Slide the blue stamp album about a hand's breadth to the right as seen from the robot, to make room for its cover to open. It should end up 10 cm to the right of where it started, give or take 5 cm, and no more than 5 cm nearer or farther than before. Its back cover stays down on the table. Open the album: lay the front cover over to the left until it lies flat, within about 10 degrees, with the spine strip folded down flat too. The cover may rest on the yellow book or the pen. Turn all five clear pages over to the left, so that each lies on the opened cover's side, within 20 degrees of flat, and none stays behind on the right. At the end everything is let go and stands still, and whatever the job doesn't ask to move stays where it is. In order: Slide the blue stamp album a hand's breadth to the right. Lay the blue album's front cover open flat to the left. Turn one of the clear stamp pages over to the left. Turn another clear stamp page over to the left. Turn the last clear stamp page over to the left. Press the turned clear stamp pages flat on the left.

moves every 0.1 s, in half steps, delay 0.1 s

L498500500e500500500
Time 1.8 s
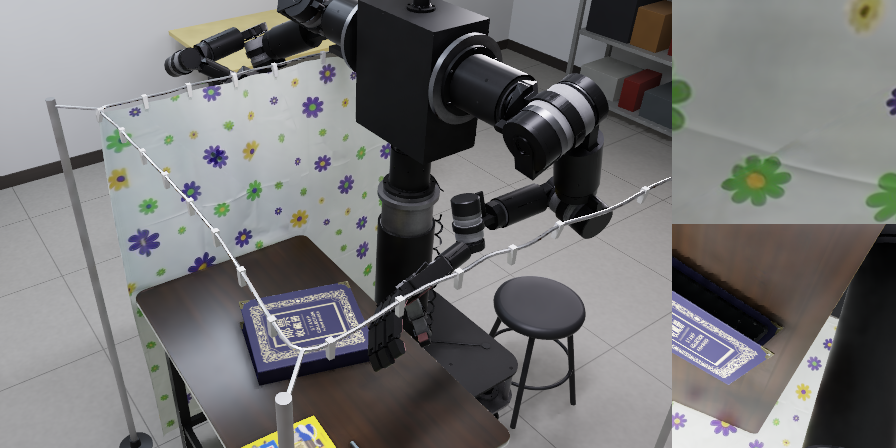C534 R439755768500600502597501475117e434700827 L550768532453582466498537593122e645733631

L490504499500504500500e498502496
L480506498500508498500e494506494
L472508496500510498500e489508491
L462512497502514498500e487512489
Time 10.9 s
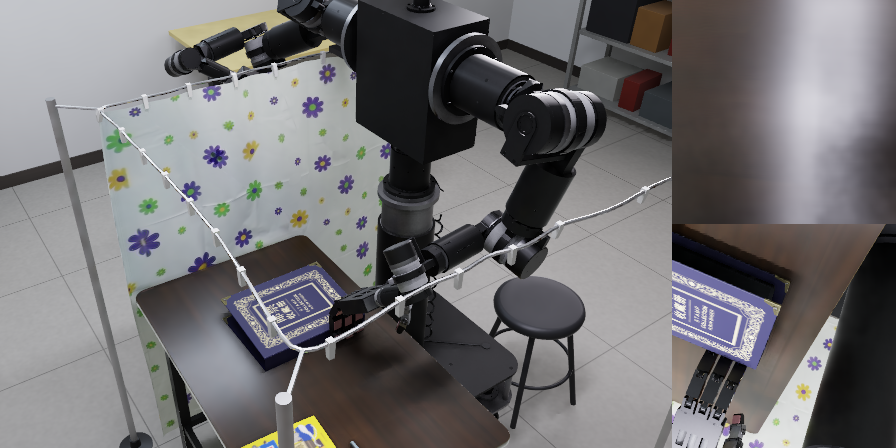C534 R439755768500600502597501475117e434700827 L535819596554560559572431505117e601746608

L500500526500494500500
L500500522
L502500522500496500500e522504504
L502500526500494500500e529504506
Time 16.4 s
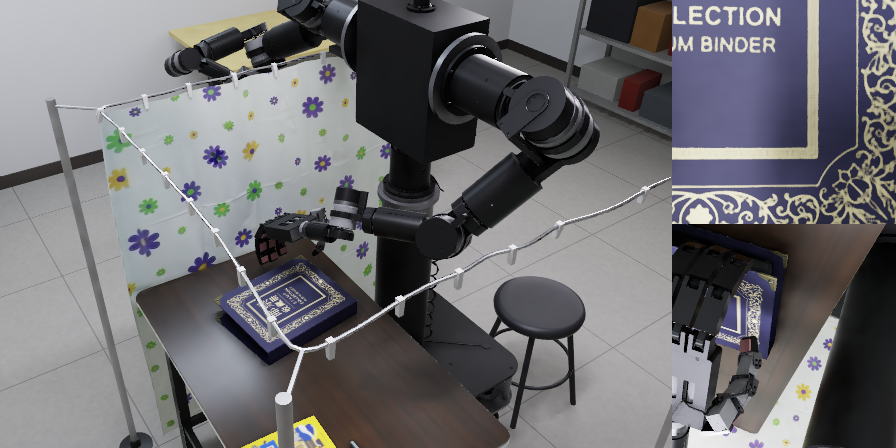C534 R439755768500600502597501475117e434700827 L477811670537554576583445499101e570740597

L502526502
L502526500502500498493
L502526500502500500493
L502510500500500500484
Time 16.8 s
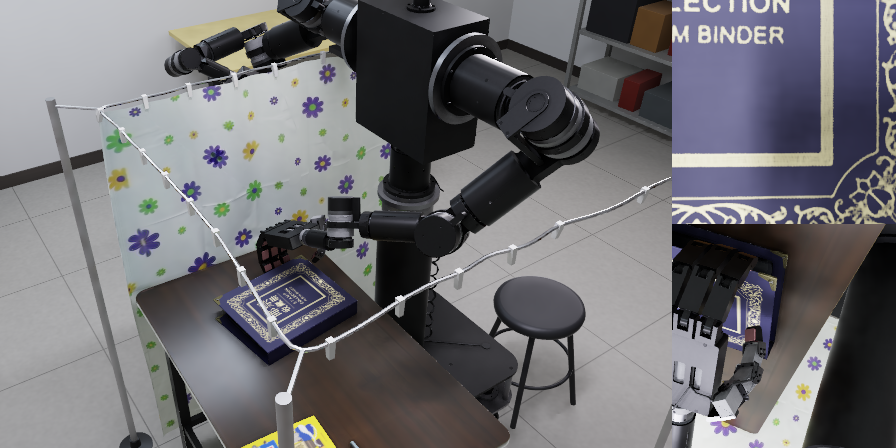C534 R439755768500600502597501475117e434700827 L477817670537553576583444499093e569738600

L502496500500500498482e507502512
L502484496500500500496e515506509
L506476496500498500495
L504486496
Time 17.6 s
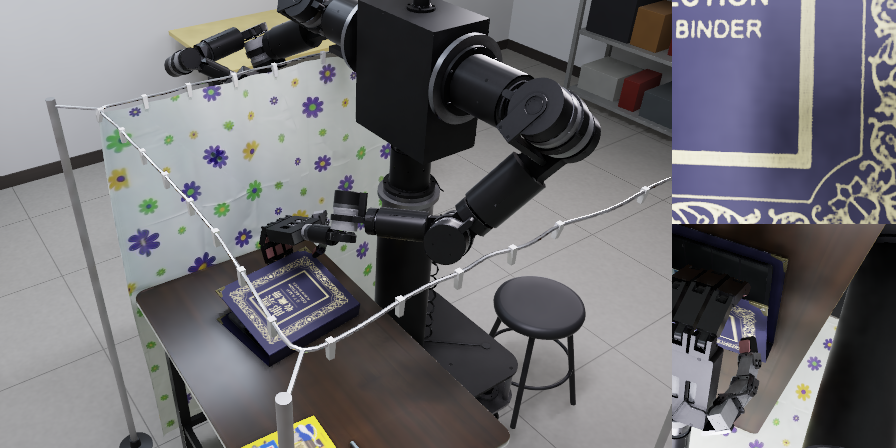C534 R439755768500600502597501475117e434700827 L479811669537553576583444499071e573741600

L506486494
L508478493
L507476491
L507476489
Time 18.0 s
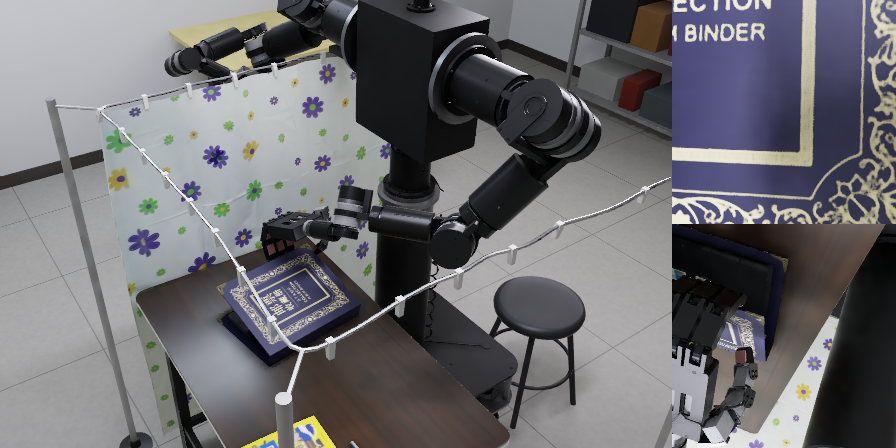C534 R439755768500600502597501475117e434700827 L480807668537553576583444499071e576742599

L507476489e507506481
L505482492e503504482
L505482490498502498500
L507478491498500496500
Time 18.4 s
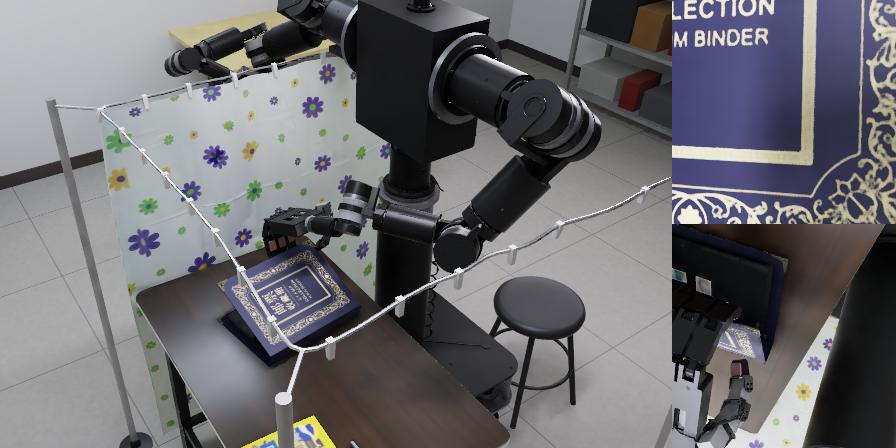C534 R439755768500600502597501475117e434700827 L482802666537553576582443499071e578744597

L507476489496500498500
L509476489
L507476489498500498500
L509476489496500498500e499502484
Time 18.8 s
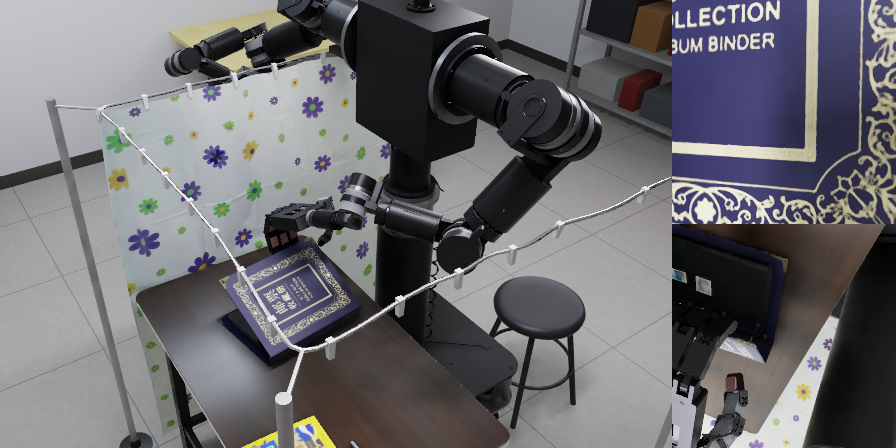C534 R439755768500600502597501475117e434700827 L483797664538554575581442500071e579744596

L507480491e498502480
L507482487496500498500
L509478487496500496500
L509476487496500496500
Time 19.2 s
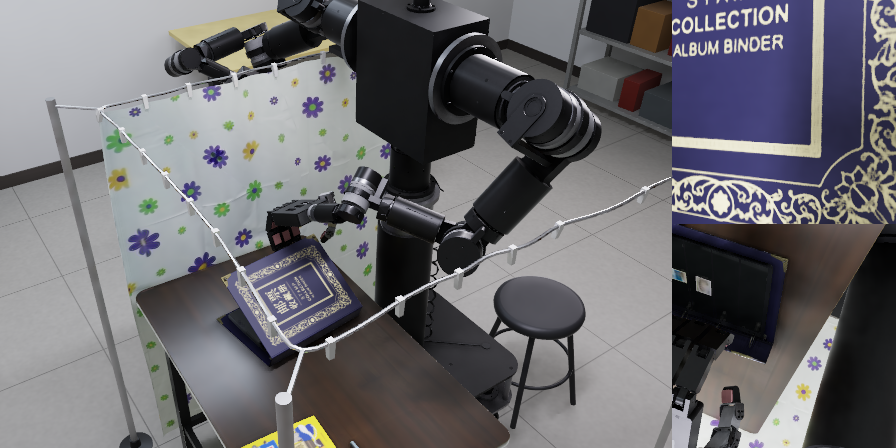C534 R439755768500600502597501475117e434700827 L486792661539555573580440502071e579744594

L509478487
L509478487496500498500e493500483
L511478487494500496500e490498479
L507482487
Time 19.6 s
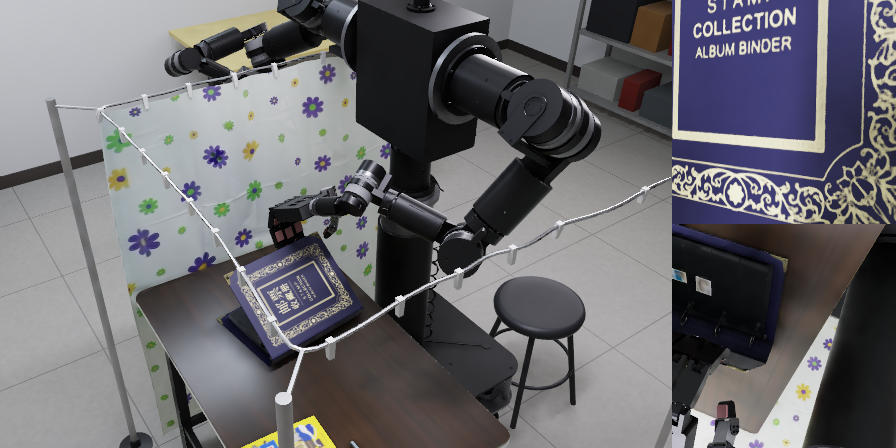C534 R439755768500600502597501475117e434700827 L488787659541556572578438504071e579744592

L507482487496500498500
L511482485496500496500
L511480485496500496500
L511480485496500496500
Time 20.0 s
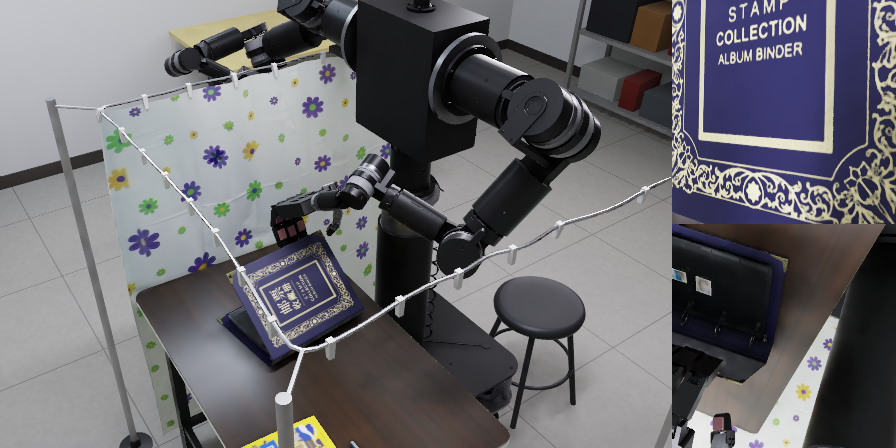C534 R439755768500600502597501475117e434700827 L490783656542558570577436506071e577744590

L511480485496500496500e490498479
L513480485e490496475
L509486485496500498500
L511488485496500496500
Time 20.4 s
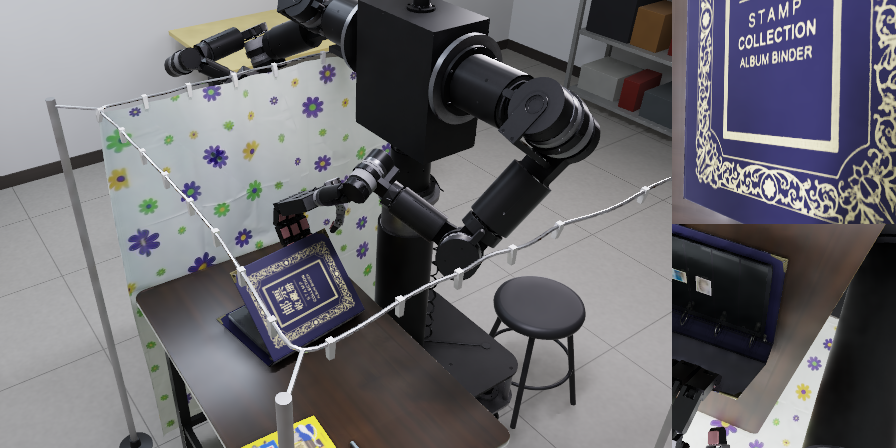C534 R439755768500600502597501475117e434700827 L493779653544558568575435508071e576743587

L513484483496500496500
L515484481496500496500
L515484483496500496500
L513484483496500496500
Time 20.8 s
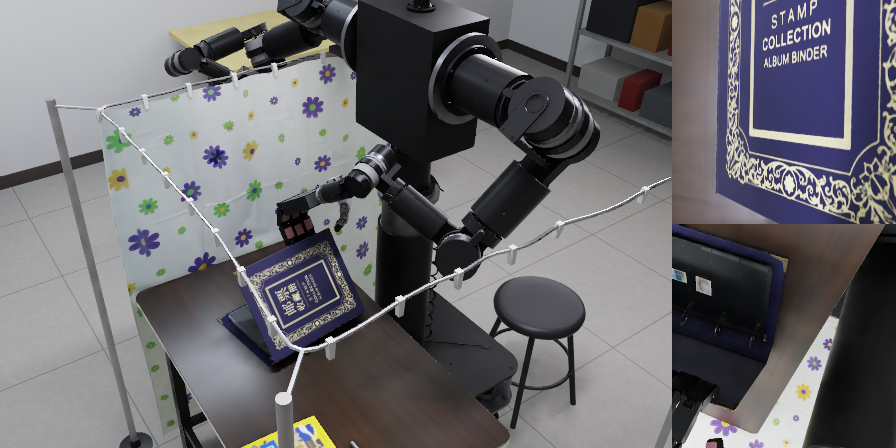C534 R439755768500600502597501475117e434700827 L496776650546559567573433510071e575743585

L513484483496500498500e490494477
L511486485496500498500e490496475
L513490481496502496500
L515488481496500496500
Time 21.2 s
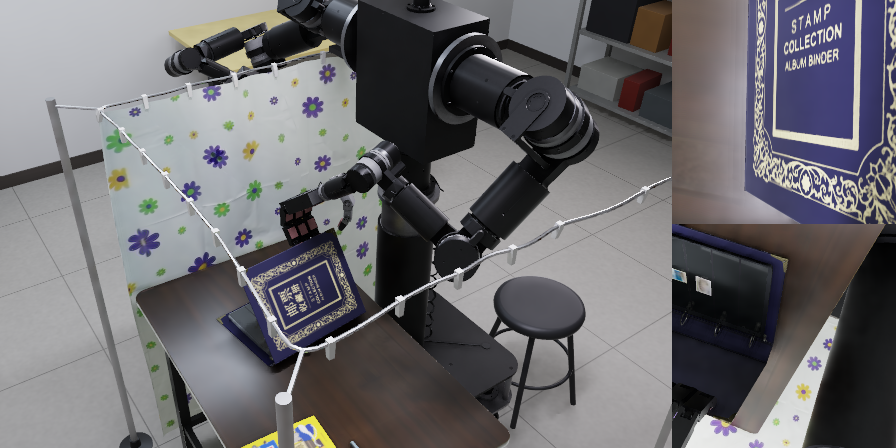C534 R439755768500600502597501475117e434700827 L499773646547560565572431512071e574742582

L515488481496500496500
L515490481496500496500
L517488481496500496500
L517488481496500498500
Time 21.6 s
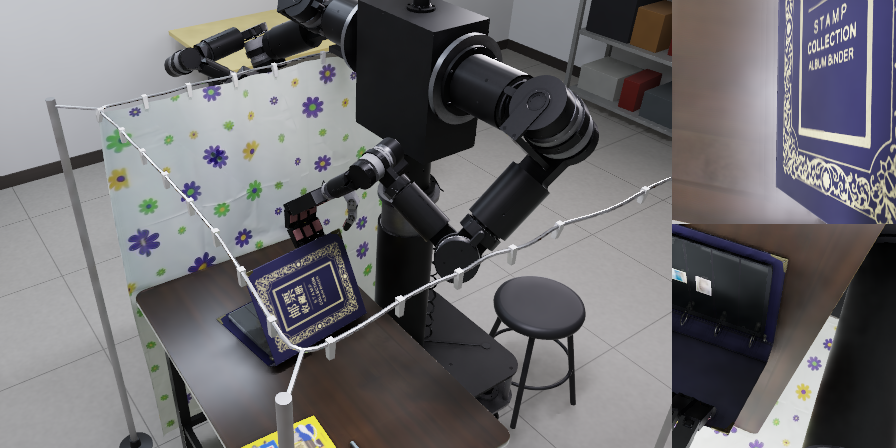C534 R439755768500600502597501475117e434700827 L502771642549560563569429514071e573742580

L513490483496500498500
L513494483496500496500e495496480
L515494481496500496500e494496478
L516494477496500496500
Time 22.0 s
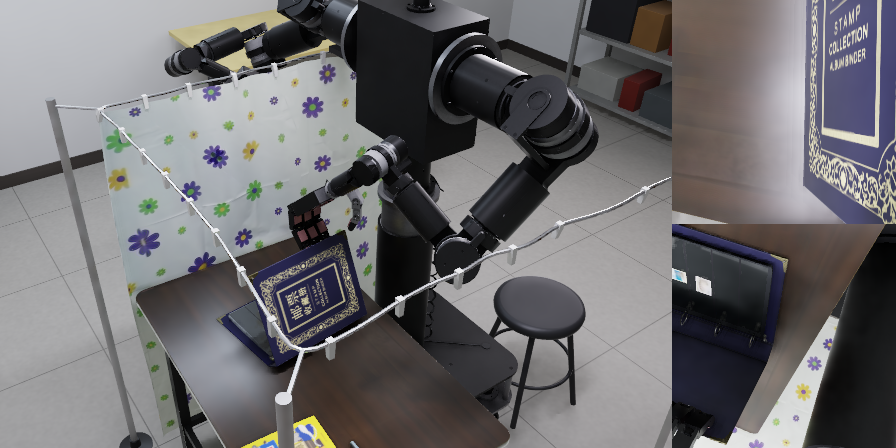C534 R439755768500600502597501475117e434700827 L506769638551561561568428516071e572741577

L516494479496500496500
L516494479496500496500
L519494481496500496500
L515496483
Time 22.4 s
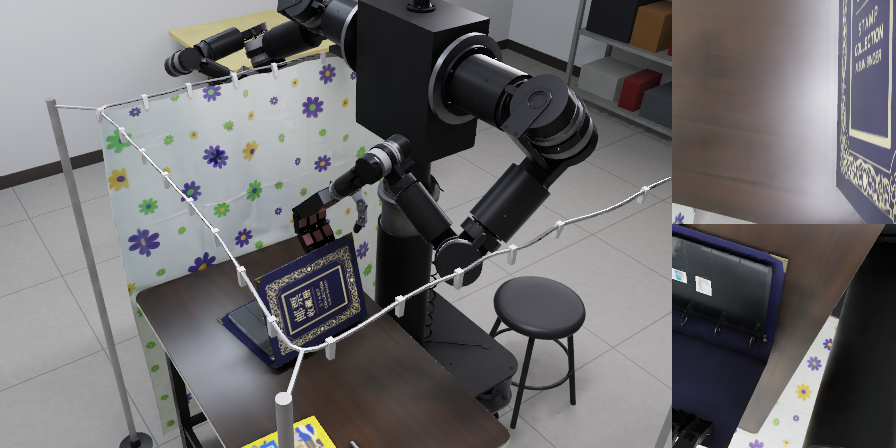C534 R439755768500600502597501475117e434700827 L510768634553562559565427518071e572741574

L513498483496500498500
L517498481494500496500
L517498481496500496500
L515500481496500496500
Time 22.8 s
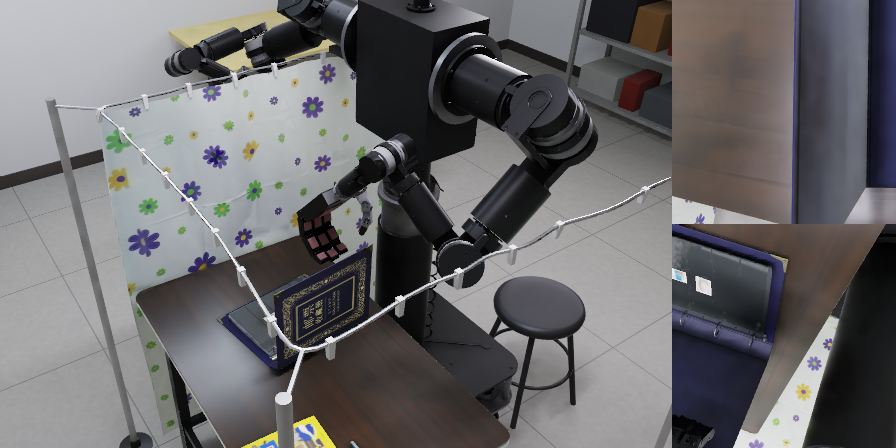C534 R439755768500600502597501475117e434700827 L513767630554562557564426521071e572741573

L515500481
L513498485498500496500
L513500487
L509498487496500498500
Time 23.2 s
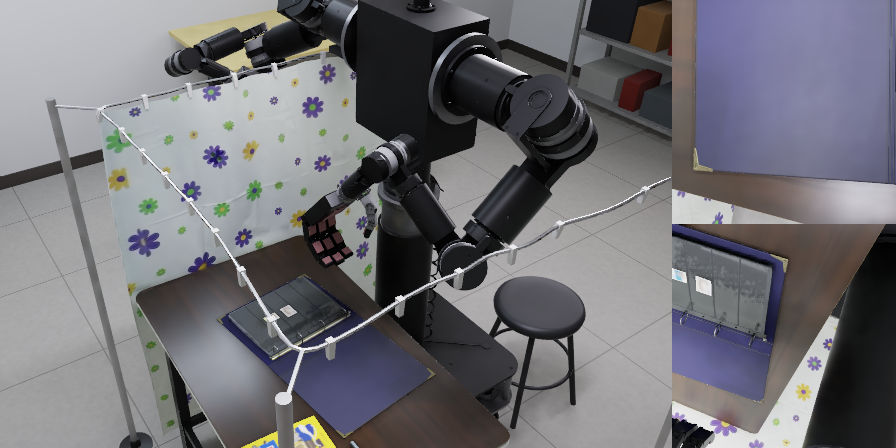C534 R439755768500600502597501475117e434700827 L516767626556562555562425522071e573741571

L507500489
L502488496500500500525
L500476500500500500525
L500484500500500500508
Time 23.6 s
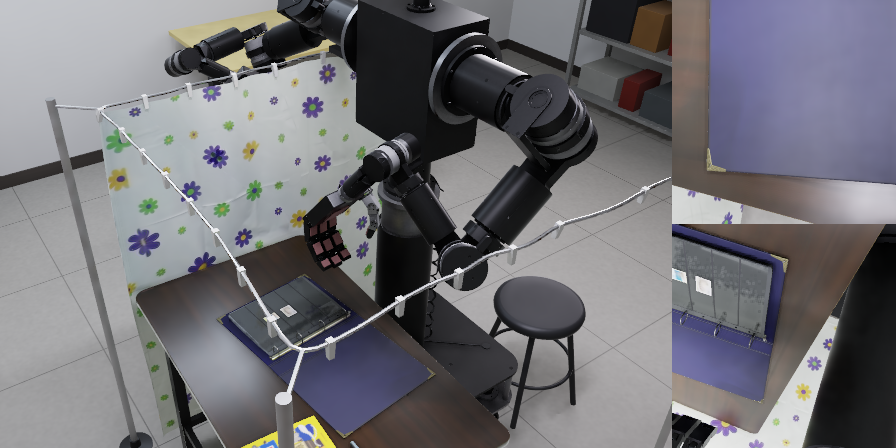C534 R439755768500600502597501475117e434700827 L517765625556563554561425524092e572740570

L500484500500500500522
L500476500500500500522
L498474500500500500507
L498486500
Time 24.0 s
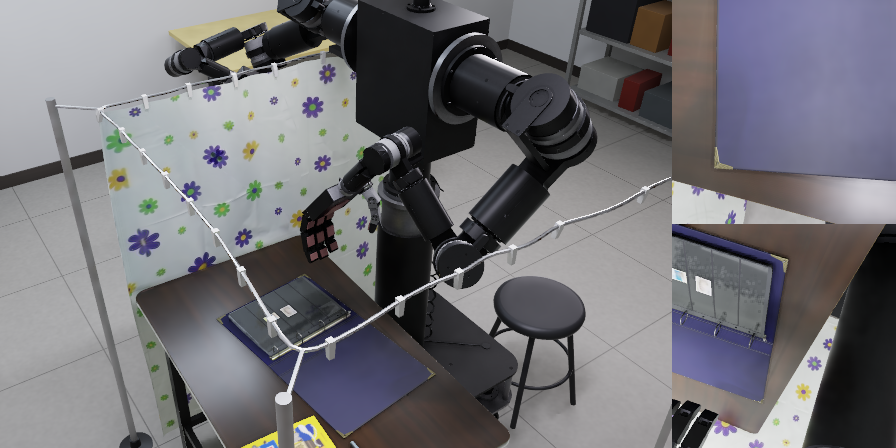C534 R439755768500600502597501475117e434700827 L517761625556562554561424524118e569739571

hold
hold
hold
L496502502e502502500
L487508509502504504500e502502504
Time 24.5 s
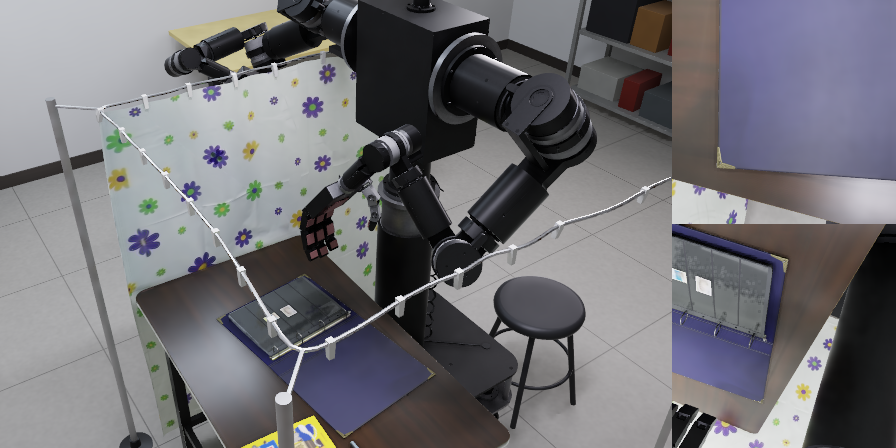C534 R439755768500600502597501475117e434700827 L517760625556562554561424524117e568738571

L471516520506510506500e503504510
L458522529509512507500e501504516
L447528536511512511500e502504522
L435538541513514513500e504506526
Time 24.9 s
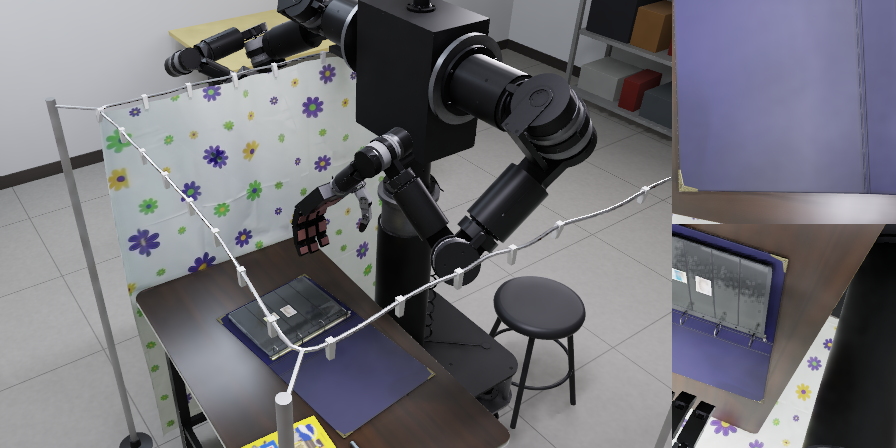C534 R439755768500600502597501475117e434700827 L509764630556563553567427515117e568739574

L425546544513512515500e502504530
L417554544511510519500e502504532
L413560541510508521500e503504534
L410568535508504523500e505504536
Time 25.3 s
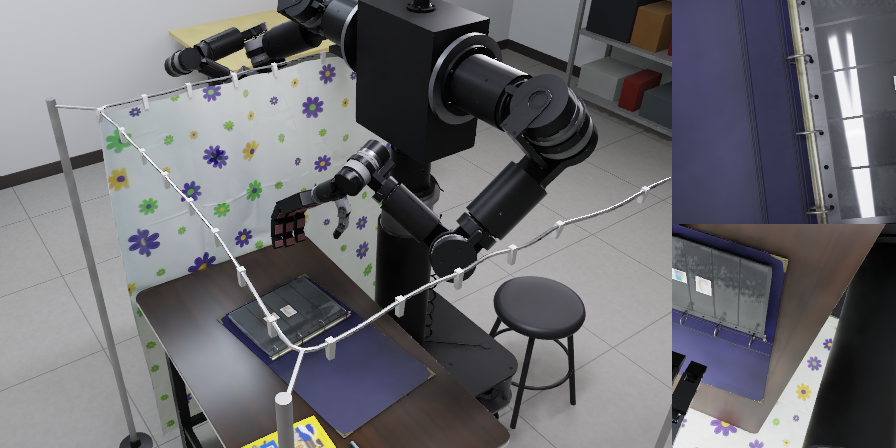C534 R439755768500600502597501475117e434700827 L491774638552567553578437502117e569740580

L412574525506500526500e505504536
L417580514502496526500e505504536
L422584504496492524500e505502538
L431588491490490523500e503500538
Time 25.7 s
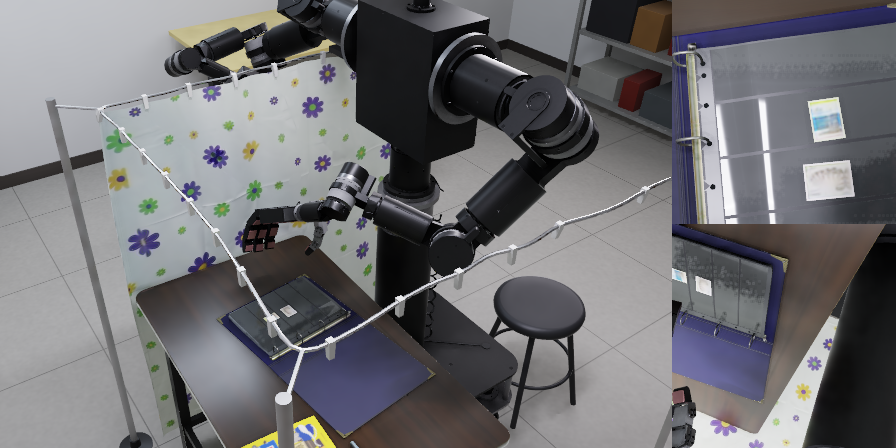C534 R439755768500600502597501475117e434700827 L471790642537575555589455502117e570740587

L442588480488490521500e503500536
L456584471485490519500e505500534
L469578464483488517500e506500530
L479570461481488513500e506500528
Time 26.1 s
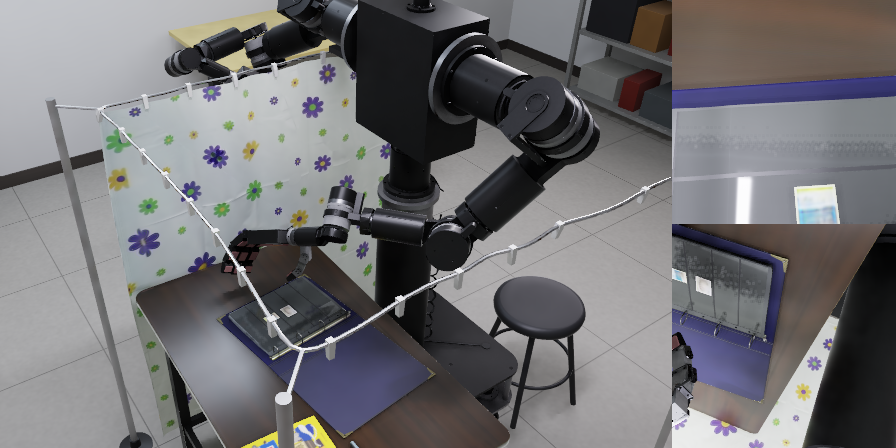C534 R439755768500600502597501475117e434700827 L459808637519586548595472513117e571740595

L489560463483490509500e504498524
L496546468484492507500e503498518
L500534476488494505500e503500514
L501520486492498505500e503500508
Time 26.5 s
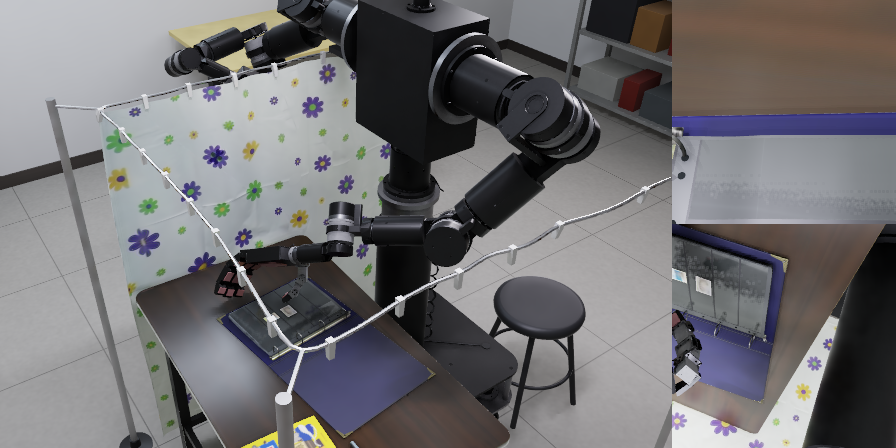C534 R439755768500600502597501475117e434700827 L456820629509592537596482523117e572740599

L502508496e502500502
hold
hold
hold
